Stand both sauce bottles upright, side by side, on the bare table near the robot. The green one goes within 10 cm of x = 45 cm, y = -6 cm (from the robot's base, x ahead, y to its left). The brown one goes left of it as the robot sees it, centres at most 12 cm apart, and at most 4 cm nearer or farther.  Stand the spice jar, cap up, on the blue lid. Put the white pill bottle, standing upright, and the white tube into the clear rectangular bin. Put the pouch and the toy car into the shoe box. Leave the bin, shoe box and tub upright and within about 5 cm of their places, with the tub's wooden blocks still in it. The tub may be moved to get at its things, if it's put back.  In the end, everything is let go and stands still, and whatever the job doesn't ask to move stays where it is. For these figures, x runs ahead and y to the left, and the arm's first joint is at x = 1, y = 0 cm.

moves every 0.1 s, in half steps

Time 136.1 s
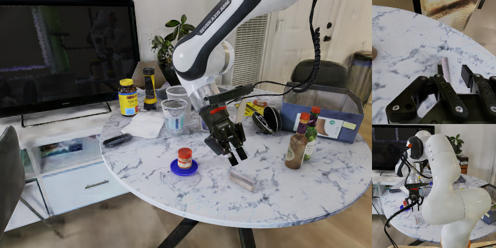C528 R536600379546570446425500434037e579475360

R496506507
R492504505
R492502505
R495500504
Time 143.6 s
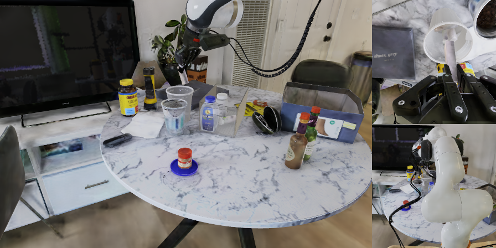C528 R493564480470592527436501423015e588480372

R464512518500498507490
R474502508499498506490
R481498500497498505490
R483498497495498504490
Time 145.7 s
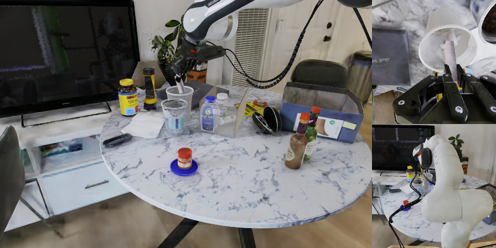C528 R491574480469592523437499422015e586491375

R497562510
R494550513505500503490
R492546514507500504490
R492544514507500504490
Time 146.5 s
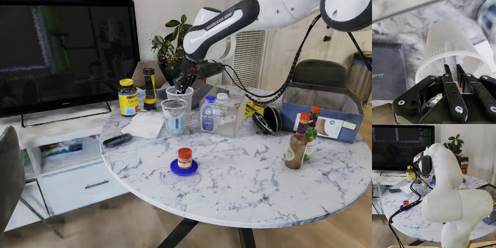C528 R492590480470593523438499422015e585501376

R490524513507500504490
R490512513507500504490
R488502512507500504490
R489498510507500504490
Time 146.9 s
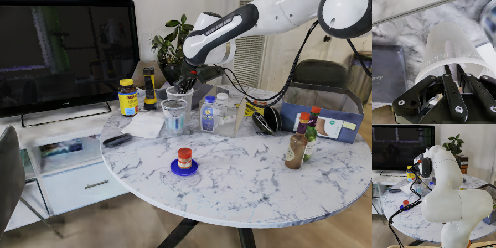C528 R492592481470592523438499422015e585504376

R489498510505500503490
R492500509505500503490
R493502508
R495504504
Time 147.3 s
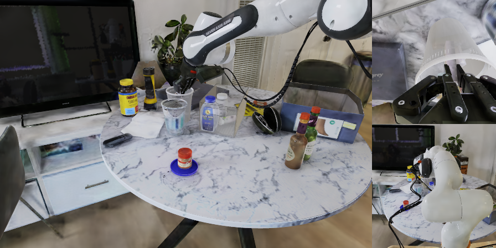C528 R491591481469592524438499422015e585504376

R496502502
hold
hold
hold
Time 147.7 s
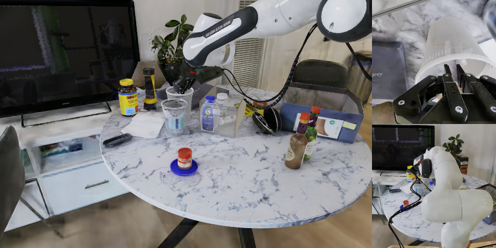C528 R490592482468591525438500422015e585505376

hold
hold
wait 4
R503502499
R504502500
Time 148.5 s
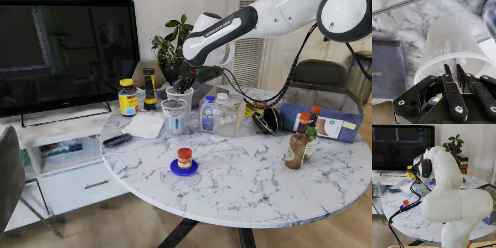C528 R490592482468591525438500422015e585505376

R504502500501500498514
R503502499500502500508
R503500499500502500508
hold
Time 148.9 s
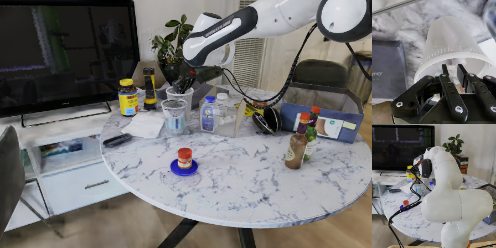C528 R490592482468591525438500422022e585505376

hold
hold
hold
hold
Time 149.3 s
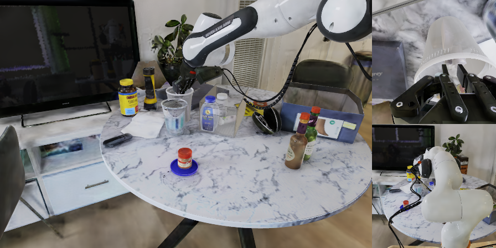C528 R490592482468591525438500422022e585505376

hold
hold
R503484499
R501470498
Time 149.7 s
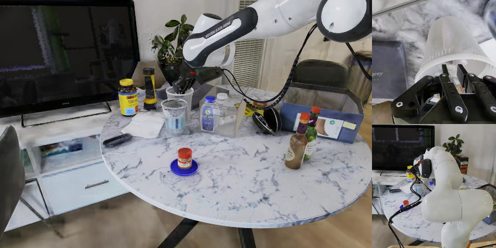C528 R490592482468591526437500422022e585505376

R502444497
R503420495
R504404493
R506396490
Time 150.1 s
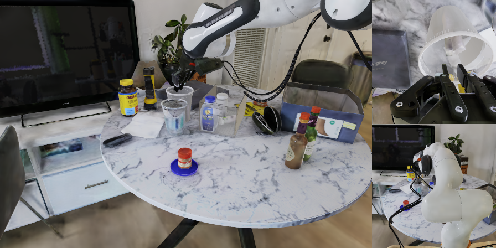C528 R489581484466590528437501422022e585499376

R516382481494500494500
R525372473491500492500
R556370450486500485500
R584372429480500479500
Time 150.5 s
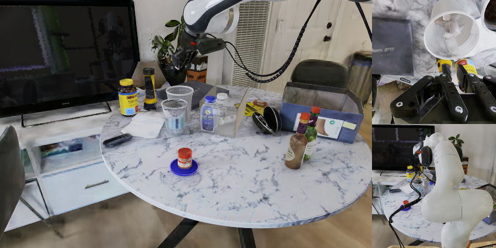C528 R491563483468591527437501422022e587486374

R606380412478500475500
R620384402476500474500
R613402405478500475500
R604416409480500479500
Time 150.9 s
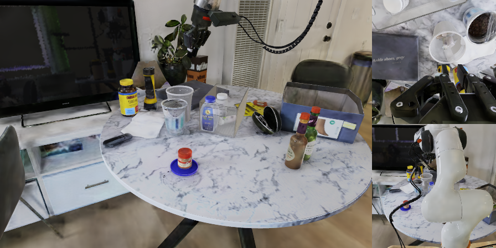C528 R505546474477595519437501422022e592466368

R579442426484500484500
R559464440487498487500
R539484458489498491500
R525496471492498493500
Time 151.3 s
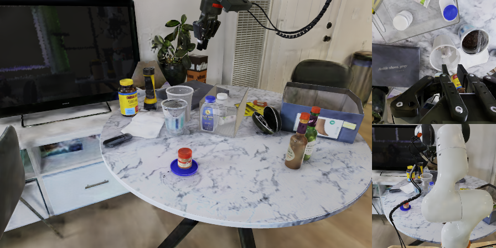C528 R512539468482597515437500423022e596457363

R515500479494498494500
R510500483496498495500
R509496485
R507494485
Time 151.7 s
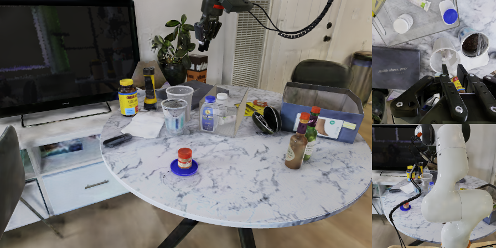C528 R513540467483598514437501422022e597457363

R506492487
R502494489
R500496493
R498500496
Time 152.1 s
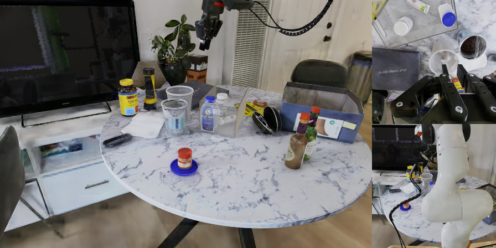C528 R514539466484598513437500422022e597456362

hold
hold
hold
hold
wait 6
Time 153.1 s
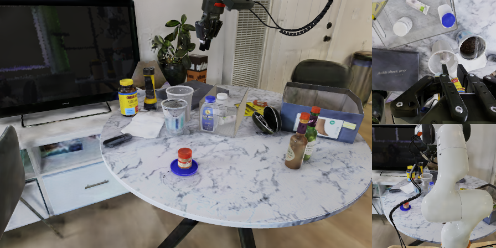C528 R514539465484598513437500422022e597456362

R498500503500500500540
R498500503500500500540
R498500503500500500540
R498500503500500500540
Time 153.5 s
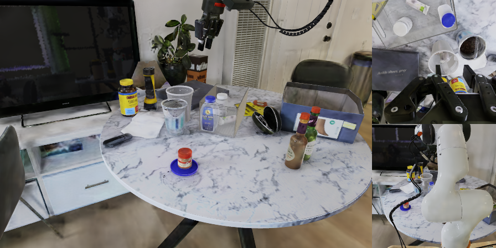C528 R514539465484598513437500422047e597456362

R498500503500500500540
R498500503500500500537
R498500503500500500528
R498500503500500500519
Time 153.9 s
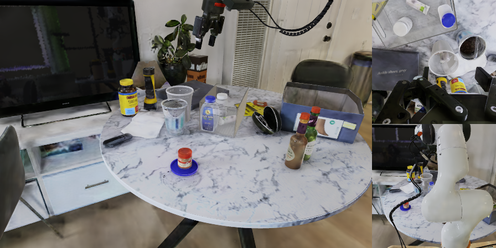C528 R514539465484598513437500422082e597456362

R498500503500500500510
R497502501
R497502501
hold
hold
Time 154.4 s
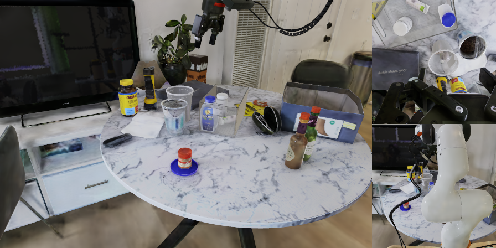C528 R514539466484598513437500422088e597456363

hold
hold
hold
hold
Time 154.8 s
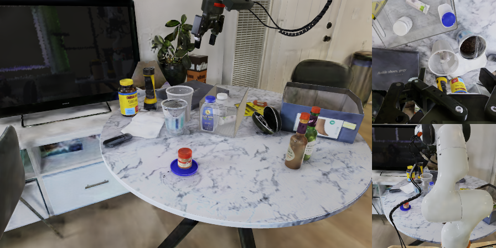C528 R514539466484598513437500422088e597456363

hold
hold
hold
hold
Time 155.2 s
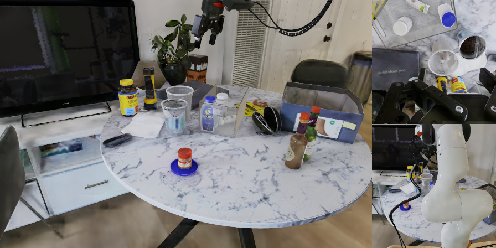C528 R514539466484598513437500422088e597456363

hold
hold
hold
hold
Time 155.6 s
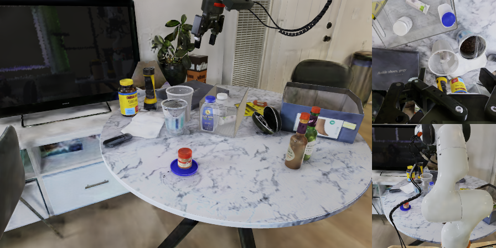C528 R514539466484598513437500422088e597456363

hold
hold
hold
hold
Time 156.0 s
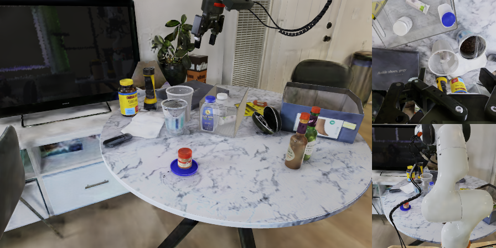C528 R514539466484598513437500422088e597456363

done
